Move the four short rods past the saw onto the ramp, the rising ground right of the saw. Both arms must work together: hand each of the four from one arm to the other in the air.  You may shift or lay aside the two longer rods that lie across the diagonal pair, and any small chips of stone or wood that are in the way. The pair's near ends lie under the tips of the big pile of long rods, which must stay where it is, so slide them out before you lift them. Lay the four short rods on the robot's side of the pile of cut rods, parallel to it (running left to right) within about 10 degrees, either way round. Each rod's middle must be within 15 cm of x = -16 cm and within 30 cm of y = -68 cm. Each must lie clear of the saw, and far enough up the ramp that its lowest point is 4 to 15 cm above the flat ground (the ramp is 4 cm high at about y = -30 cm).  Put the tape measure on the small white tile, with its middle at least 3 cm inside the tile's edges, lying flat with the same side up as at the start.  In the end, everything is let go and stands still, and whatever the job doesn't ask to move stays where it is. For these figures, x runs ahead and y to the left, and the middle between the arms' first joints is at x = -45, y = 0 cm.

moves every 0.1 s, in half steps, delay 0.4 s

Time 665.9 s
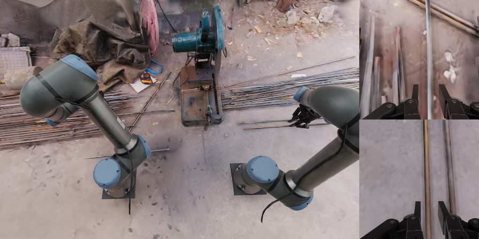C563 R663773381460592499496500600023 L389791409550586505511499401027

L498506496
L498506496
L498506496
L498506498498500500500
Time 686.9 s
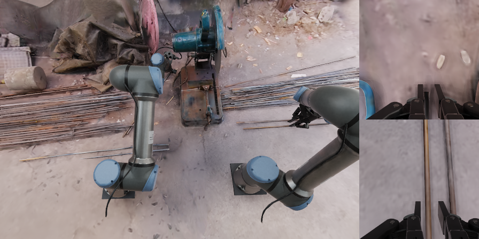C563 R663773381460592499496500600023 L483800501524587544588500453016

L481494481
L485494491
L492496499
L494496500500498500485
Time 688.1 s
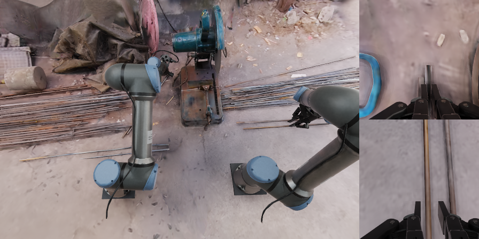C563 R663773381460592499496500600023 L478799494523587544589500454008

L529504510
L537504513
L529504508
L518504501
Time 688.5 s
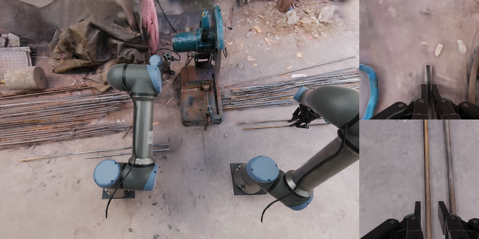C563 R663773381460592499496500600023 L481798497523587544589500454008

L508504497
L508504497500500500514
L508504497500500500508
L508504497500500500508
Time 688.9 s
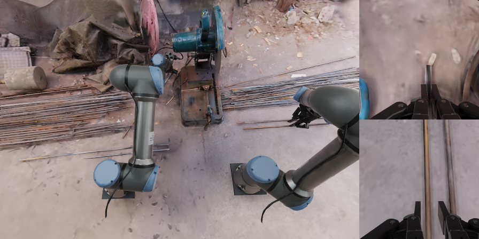C563 R663773381460592499496500600023 L485798499523587544589500454008

L506504498
hold
hold
hold
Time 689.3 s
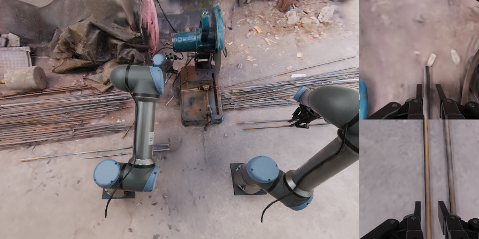C563 R663773381460592499496500600023 L486798499523586545589500454017

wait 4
L498484498
L498468496
L486448473
L475438454
L461436437
L455438437
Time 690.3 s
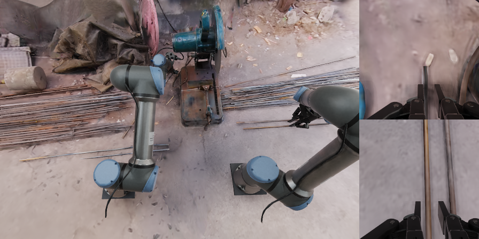C563 R663773381460592499496500600023 L486797499523587544589500454016

L462452447
L469464460
L481480483
L488490495
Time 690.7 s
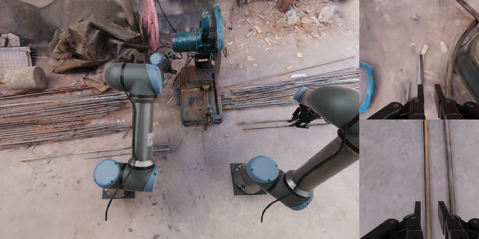C563 R663773381460592499496500600023 L482787488523587544589500454016

L492494505
L492496503
L492496503
L492496503
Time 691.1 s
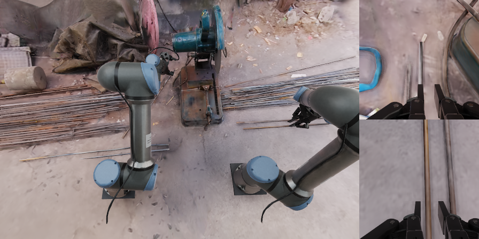C563 R663773381460592499496500600023 L479782483523587544589500454016

L494496502
L496498500
hold
hold
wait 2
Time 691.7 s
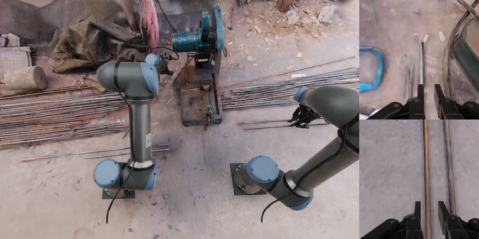C563 R663773381460592499496500600023 L478782483523587544589500454016

L491506491
L467524462
L438546422
L415560382
L409560354
L414550340500498500500
L430536345
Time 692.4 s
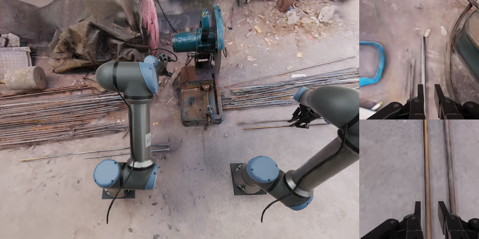C563 R663773381460592499496500600023 L475784479523587544589500454016

L450520369
L472510414
L487502461
L497500492
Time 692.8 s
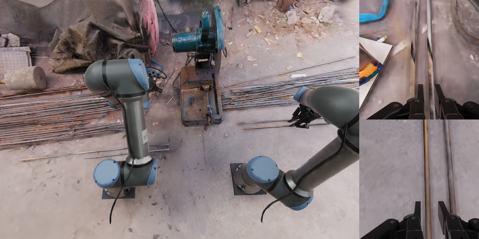C563 R663773381460592499496500600023 L459794453523587545589500455016

hold
hold
hold
L500504500
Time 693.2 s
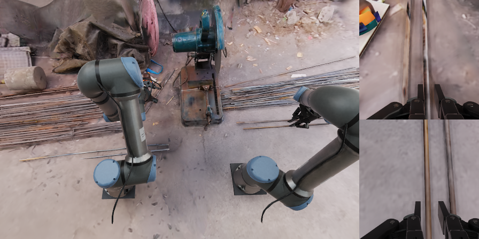C563 R663773381460592499496500600023 L454796439523586545589500455016

L498504500
L498506500
L498506500
L500506500
L500506500
L500506500
L500508500
L500508500
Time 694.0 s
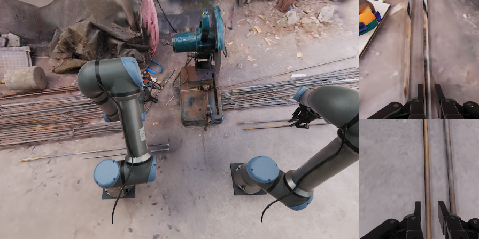C563 R663773381460592499496500600023 L454797439523586545589500455016

L500508500
L500508500
L500508500
L500508498
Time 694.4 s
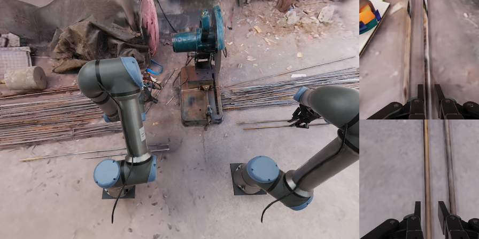C563 R663773381460592499496500600023 L454797439523586545589500455016

L500506498
L500506498
L500508500
L500508500
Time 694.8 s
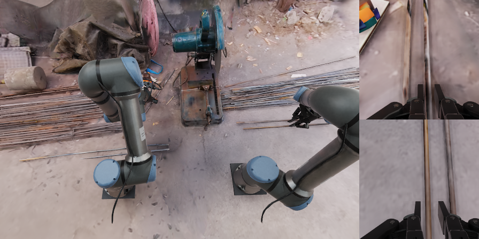C563 R663773381460592499496500600023 L454799439523586545589500455016

L500506500
L500506498
L500506498
L500508498
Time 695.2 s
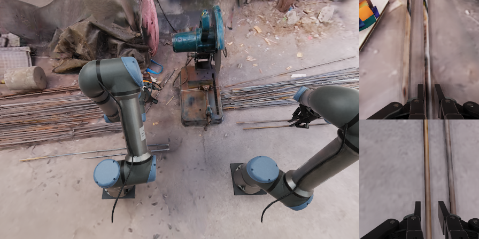C563 R663773381460592499496500600023 L454799439523586545589500455016

L500506500
L500508500
L500506500
L500508498
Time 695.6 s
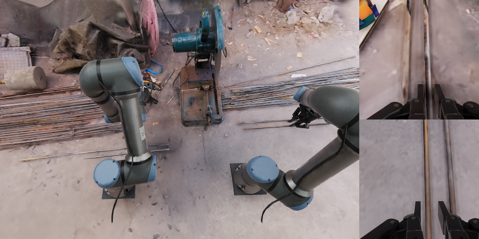C563 R663773381460592499496500600023 L454800439523586545589500455016

L500506500
L500506500
L500508498
L500500500
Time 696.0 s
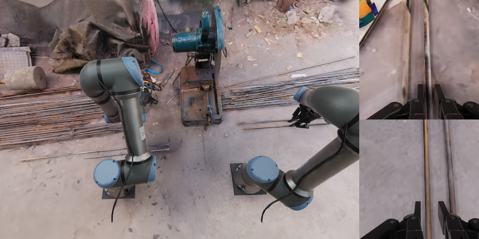C563 R663773381460592499496500600023 L454801439523586545589500455016

hold
L500498498
hold
L500498500502500500485
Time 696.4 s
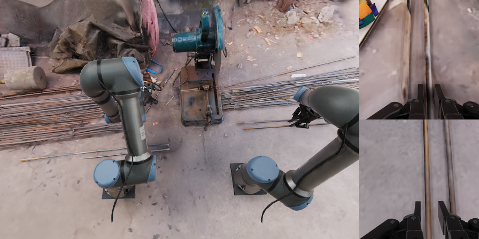C563 R663773381460592499496500600023 L454801439523586545589500455016

L500500500502500500485
L500500500500500500486
L500502498498500500493
L500500498498500500493
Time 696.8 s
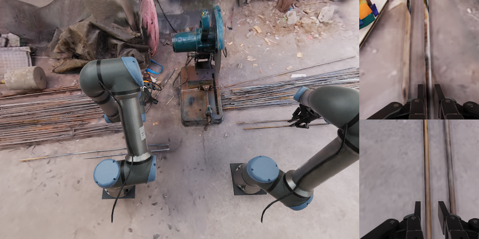C563 R663773381460592499496500600023 L454801439523586545589500455015

L500496498500500500493
hold
hold
hold
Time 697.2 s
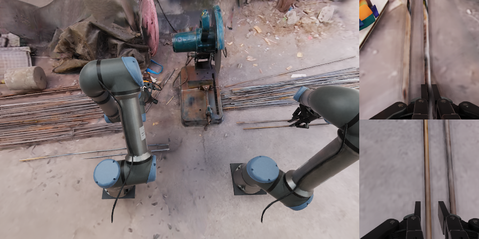C563 R663773381460592499496500600023 L454800439523586545589500455008

hold
R494496498 L509494507
R488492499 L519490513
R484488497 L527486516
R488492499 L523490508
R460472497 L515462507
R429452495 L508436505
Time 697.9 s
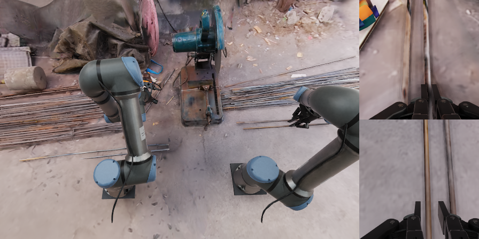C563 R663772381460592499496500600023 L454800440523586545589500455008

R403432491500500502500 L501408488
R401432491 L490408467
R397430491 L475408438
R395430492498500502500 L462414425
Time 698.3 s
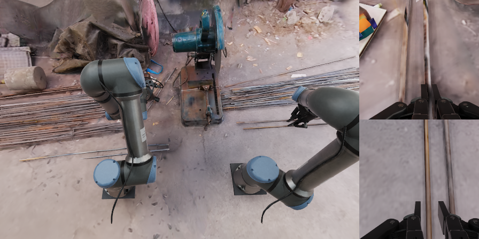C563 R658769381460592499496500600023 L457795442523586545589500455008

R395428490 L462416413500504500493
R395428490500500504500 L466416412500508500493
R395428490 L475416412500516500493
R395430490 L481416409500520502493
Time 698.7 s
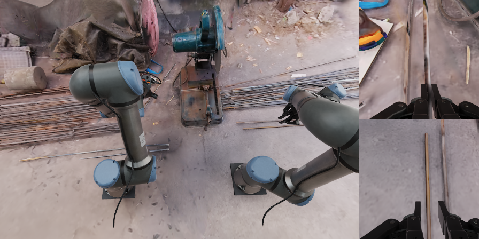C563 R637755379459591499496500600023 L453777433523586545589500455008

R393430490498500502500 L489416407500526502493
R395430490 L493416406500528500493
R395428492 L497416406500534500493
R395428490500500502500 L501416406500536500493
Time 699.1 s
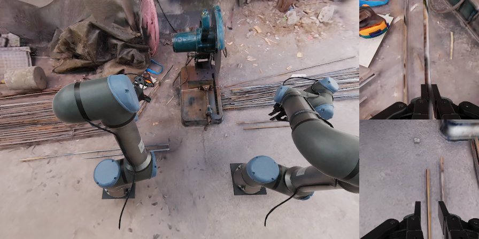C563 R618742377457590499496500600023 L448761416527586543585500448008

R393430490500500504505 L511414409500538500493
R395430490500500504505 L518412412500538500493
R395430490500500502505 L532408421502540500493
R395426492 L543406427502540500493
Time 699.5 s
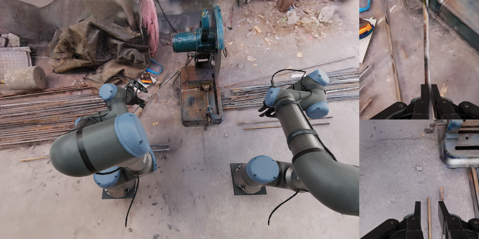C563 R601730376456590498496500600023 L447748401533587537575500434008

R395428490500500502500 L560408439500538500493
R395428492 L568408445500536500493
R395428490500500504500 L581412456500536500493
R395426492 L588412464500534500493
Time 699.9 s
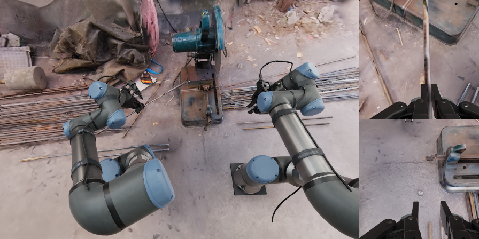C563 R580716374455589498496500600029 L453730384542586527554500416008

R395426492 L594414471500534500493
R395428492500500502500 L594418471500532500493
R393428492 L594418471500532500493
R395428490 L596418471500532500493
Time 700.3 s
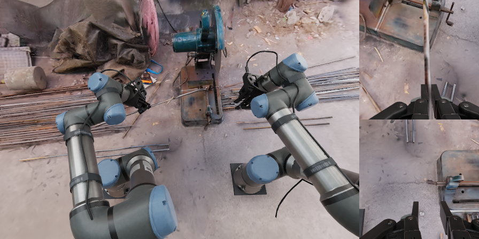C563 R563705372454589498496500600029 L464715376547586519537500407008

R401432491500500502500 L590418475498528500493
R409438493 L585420478498524500493
R419446494 L569420487498516500493
R427450495500500502500 L560422492500510500493
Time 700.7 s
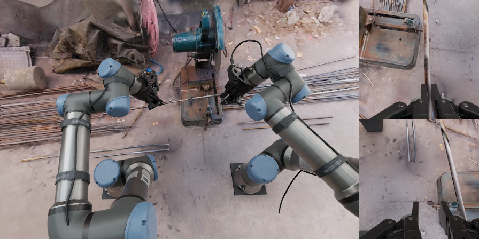C563 R544692370452588498496500600029 L480700371550586509518501402008

R431454495 L550424498
R433454495 L550426498
R441460494500500502505 L542436499
R450466496500500502505 L538444499
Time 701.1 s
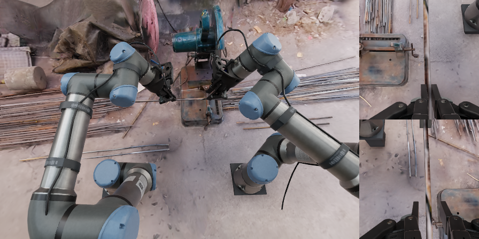C563 R528681369452587498496500600029 L494685368550586502504500400008

R472482498 L522470498
R486492501 L512488497
L502502496
hold
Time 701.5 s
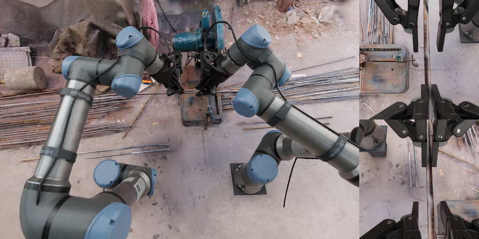C563 R516673368450587498496500600031 L502672368550586502504500400008

hold
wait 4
R500500500500500500480
R500500500500500500480
R500498500500500500467
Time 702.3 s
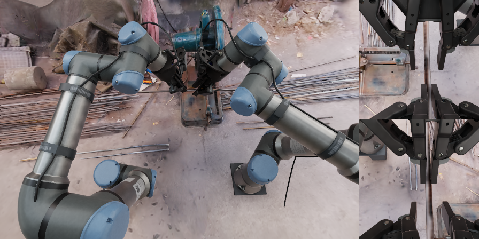C563 R514671368450587498496500600034 L504669368550586502503500400008

R500498500500500500483
R500498500498500500486
R500498502500500500491
R502498502500500500491
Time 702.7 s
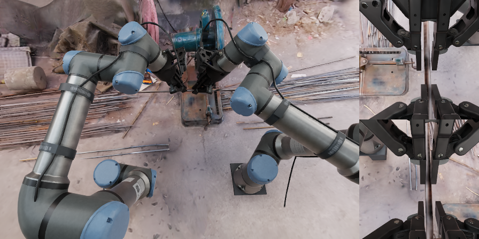C563 R514671368450587498496500600015 L504669368550586502503500400008

R500500500502500500491
R500500500
R500500500
hold
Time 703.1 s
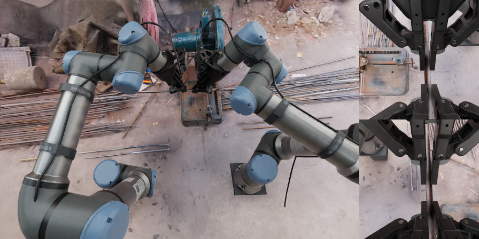C563 R514671368450587497496501600008 L504669368550586502503500400008

L500500500500500500514
L500500500500500500508
L500498500500500500508
hold
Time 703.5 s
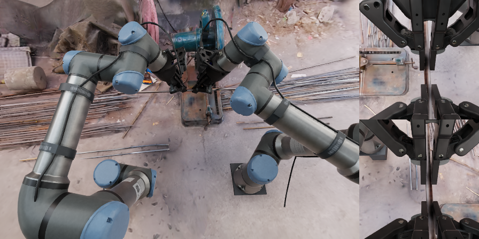C563 R514671368450587498496500600008 L504669368550586502503500400008

L492488501
L486478501
L478468502
L474466502
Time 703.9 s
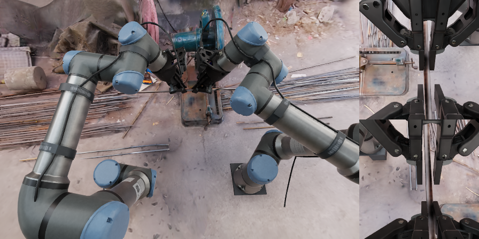C563 R514671368450587498496500600008 L504669368550586502503500400016

L480476501
L490488503
L498498504
L498498504
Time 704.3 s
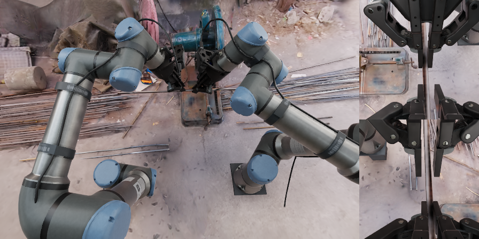C563 R514671368450587498496500600008 L502665368550586501503500400016

L498498504
hold
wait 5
R506500506
R522506522500500498491
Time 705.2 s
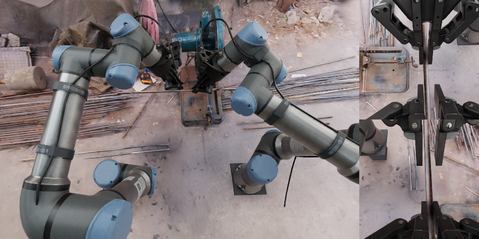C563 R514671368450587498496500600008 L500663368550586502503500400016

R545514545502500494491
R571522565501500492491
R596526577501500492491
R619530586500498494491
R635532584500498494491
R650532579
R659532567
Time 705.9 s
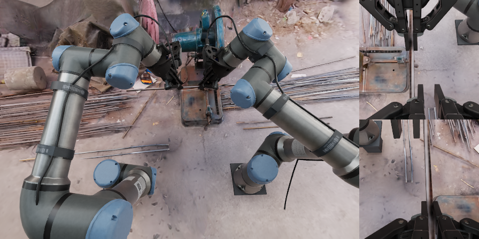C563 R523674376453588499496499600008 L500663368550586502503500400016

R666530554498500502491
R661526540496500504491
R654522527497500508491
R636518516499502508491
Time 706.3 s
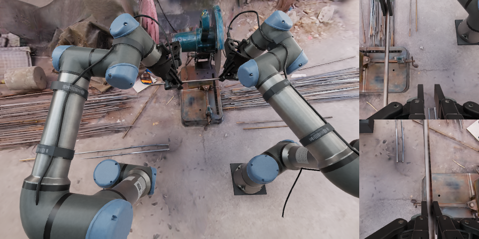C563 R548680391456590498495500600008 L500663368550586502503500400016

R615516506501502508491
R586510502502502506491
R554506498
R524502500
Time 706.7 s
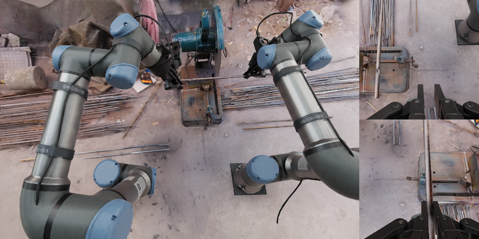C563 R577685398454589497495501600008 L500663368550586502503500400016

R506500500
hold
hold
hold
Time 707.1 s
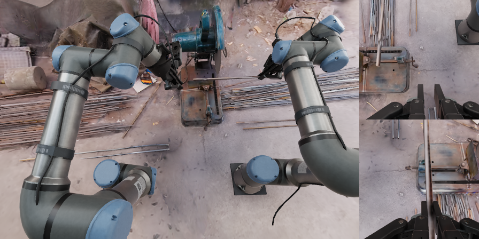C563 R591687398451587498496500600008 L500663368550586502503500400016

R517518509
R566574529502502498491
R637652542503502492491
R705728529503502488491
R647664509501500492491
R665688474499502492491
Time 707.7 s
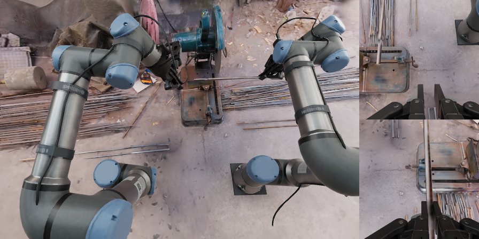C563 R593689399451587498496500600008 L500663368550586502503500400016

R683716430499500492491
R663696432497500492491
R635678402
R616672379498498496491
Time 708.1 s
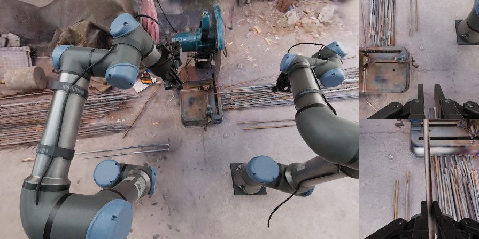C563 R622720403456590501497498600008 L500663368550586502503500400016

R602652386
R559608407
R534568437
R528558444
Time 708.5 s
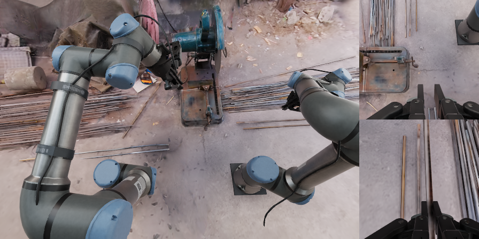C563 R654761385459591500497499600008 L500663368550586502503500400016

R507514485
hold
hold
hold
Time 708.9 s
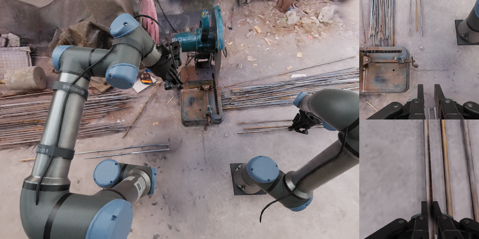C563 R662775373460592499496500600008 L500663368550586502503500400016

R500502498498500500514 L500500500500492500500
R500502500498500500505 L500500500500484500500
R500500500500500500515 L500502500500470500500
R498500500500500500505 L500500498500462500500
R498498500500500500510 L502500498500458500500
